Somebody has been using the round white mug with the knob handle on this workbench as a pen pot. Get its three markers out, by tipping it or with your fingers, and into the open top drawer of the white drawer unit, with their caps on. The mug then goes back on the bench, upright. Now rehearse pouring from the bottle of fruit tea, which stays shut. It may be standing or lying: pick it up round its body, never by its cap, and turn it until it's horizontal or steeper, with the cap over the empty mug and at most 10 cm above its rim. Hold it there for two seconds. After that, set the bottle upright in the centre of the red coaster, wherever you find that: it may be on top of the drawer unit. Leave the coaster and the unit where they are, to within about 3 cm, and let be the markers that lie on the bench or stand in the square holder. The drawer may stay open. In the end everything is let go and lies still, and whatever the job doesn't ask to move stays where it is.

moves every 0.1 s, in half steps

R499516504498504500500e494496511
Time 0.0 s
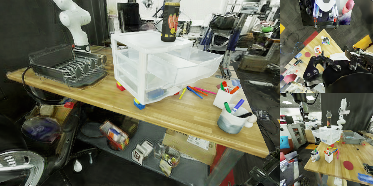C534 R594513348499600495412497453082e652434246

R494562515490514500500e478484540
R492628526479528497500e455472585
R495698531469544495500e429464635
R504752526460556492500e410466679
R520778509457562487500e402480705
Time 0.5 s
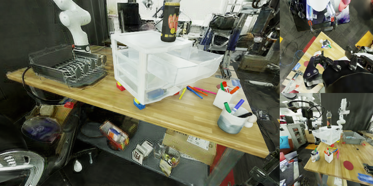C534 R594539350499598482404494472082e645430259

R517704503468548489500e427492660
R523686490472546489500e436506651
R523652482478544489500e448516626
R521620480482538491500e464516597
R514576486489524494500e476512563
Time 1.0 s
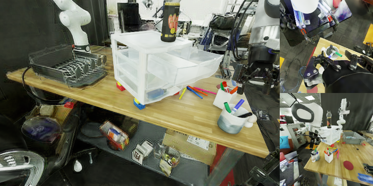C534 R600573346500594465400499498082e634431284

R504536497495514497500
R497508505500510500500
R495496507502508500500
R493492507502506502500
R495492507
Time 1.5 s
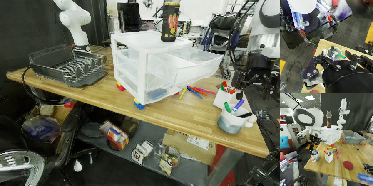C534 R600577346500593464400501501082e632432288

R495492507
R497494505
R500496502
hold
hold
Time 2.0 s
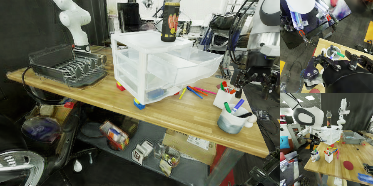C534 R600576347499593465400500503082e632431288

hold
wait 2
R501514492498498500460
R500528486498496500460
R498550478500494500460
R497570472500492500464
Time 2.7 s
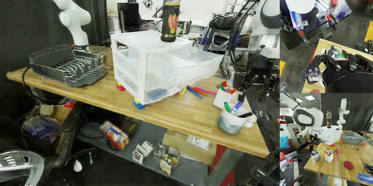C534 R600578345499594465400500503057e632432289

R495578470500492500473
R495578470498492500482
R494564479498492500491
R493550485498492502500
R492532491498492502500
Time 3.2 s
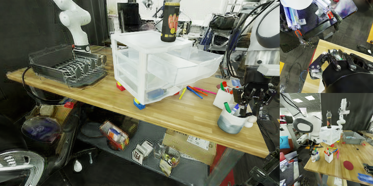C534 R600588341500593464400501502035e629434295

R491522495498492502500
R491514497500492502500
R491512497500494502500
R491512497500494502465
R491512497500494502465
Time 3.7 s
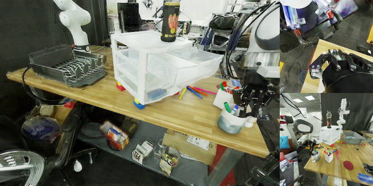C534 R600589341500594465400500501028e628434296

R493510497498494502467
R495508497498496500476
R500506500500498500485
R500504500500500500486
R502504500500500500486
R502504500500500500486
R502504500
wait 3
R502482498
R501462494
R502426473
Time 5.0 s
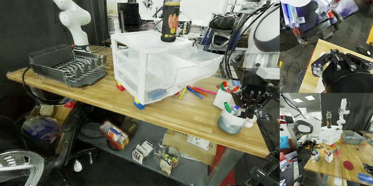C534 R599590340500593464400500499014e629434294

R503392455
R503354445
R507328442
R509360454504504497490
R512374465506504497490
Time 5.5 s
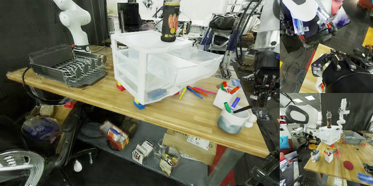C534 R597570335499593463400497497014e636430277

R518388475505504495490
R519408481503506493490
R520422485503506491490
R521442490503506491490
R521458494503504491490
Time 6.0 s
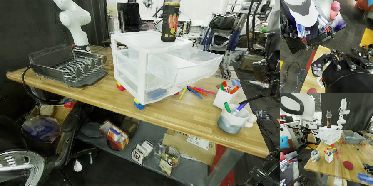C534 R597559332497593464400496497014e641429265

R520470497502504489490
R522476496500504490490
R522478496500504490490
R520478497500504490490
R516478499503504491490
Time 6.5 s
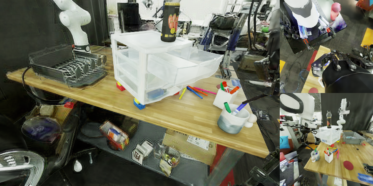C534 R598557332499593463400498498014e642429264

R512482500503504495490
R508488501
R504496499
hold
R502506498
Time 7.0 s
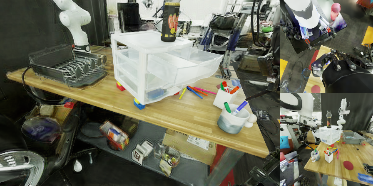C534 R599555332500594465400500500014e643430261

R502508498
R500508498
R500506498
R498504500
R498504502
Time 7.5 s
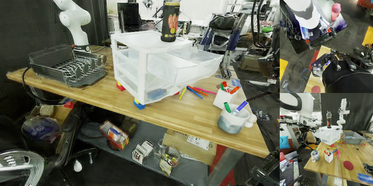C534 R600555331501593464400500499014e643430260

R498502502
R499502504
R497482505500496502490
R495460505501492504490
R490424512503482508490
R484392515506472511490
R479374520509460517490
R475368520509452519490
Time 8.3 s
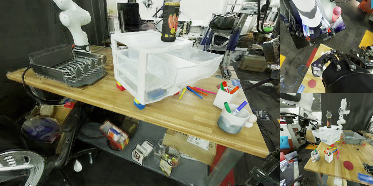C534 R597543335500594467401496488014e645430256

R471374521510446521490
R469382521510444521490
R466392528508444521490
R463400533508444521490
R460416537508444521490
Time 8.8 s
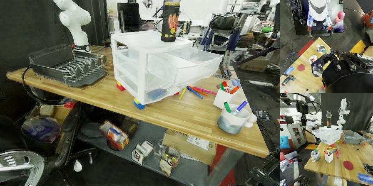C534 R591524340497597475411486457014e648431252

R456430542506444521490
R452450542505444519490
R451466547505444519490
R447480549505444519490
R444490552506444521490
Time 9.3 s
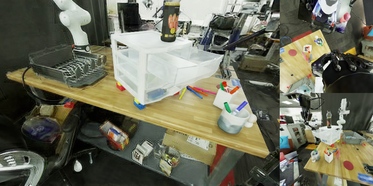C534 R585517347494598480431481430014e648431257

R440496555506444523490
R438502555506444523490
R438506553506444525490
R436508553506444525490
R438512551506446525490
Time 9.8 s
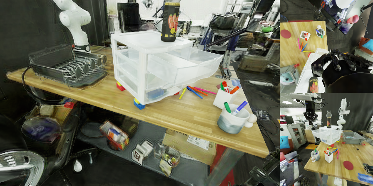C534 R577519355490598482461480410014e645429265

R438514551508446525490
R438516551508446525490
R438518551508446525490
R438520553508446525490
R440522553508446525490
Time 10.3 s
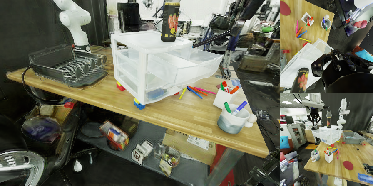C534 R569523362483597483494482402014e641429273

R440524553508446525490
R442526552508446525490
R441528550510446525490
R443530550510446525490
R445536548510446525490
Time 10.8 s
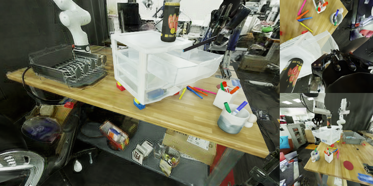C534 R561530369477595482528488405014e634430282

R447540547510446525490
R451546545510450525490
R454552542510454523490
R463558535509464519490
R470558527506474513490
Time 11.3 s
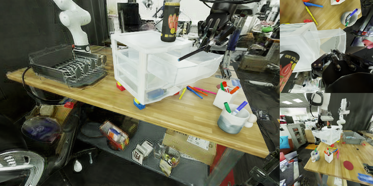C534 R556540374472593479553497415014e628433290

R477546522506484509490
R481538519503490508490
R481528517503494508490
R482524513503496508490
R484520513503498508490
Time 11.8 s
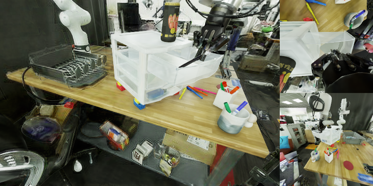C534 R555548375471593478557498418014e624434294

R484516511503498506490
R485516509503498506490
R487516508503498506490
R487516506503498506490
R487514506503498506490
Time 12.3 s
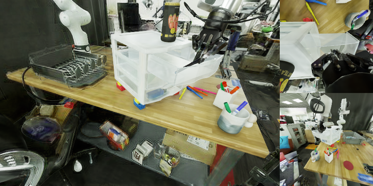C534 R555552376471593477557498418014e623435296

R487510504505498505521
R487504504505498505521
R486500502503498506521
R486498502503498506520
R486498502503498506511
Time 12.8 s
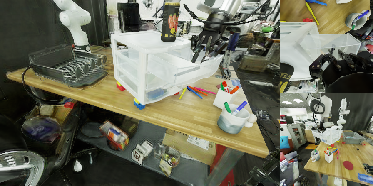C534 R555553376471593478557498418033e622435296

R486498502503498506500
R490498502503498506500
R494500501
hold
hold
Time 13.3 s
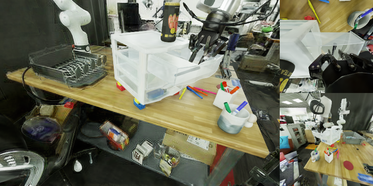C534 R553552376469593479558501418035e622435296

hold
hold
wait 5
R502480500
R502460500502500498500
R510426496505502493500
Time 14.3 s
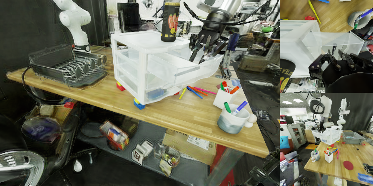C534 R553551377469593480558502419035e623435295

R519394491506502489500
R543382479509504480500
R563382467510506476500
R582414458512508474500
R593448448512510474500
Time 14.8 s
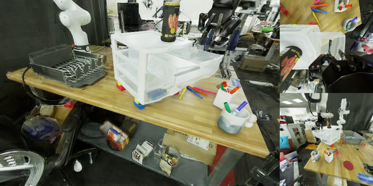C534 R560534375477597487558503418035e631431285

R598486443513510471500
R598510441513510471500
R594522446515510471500
R589528451518510473500
R588532455520510472500
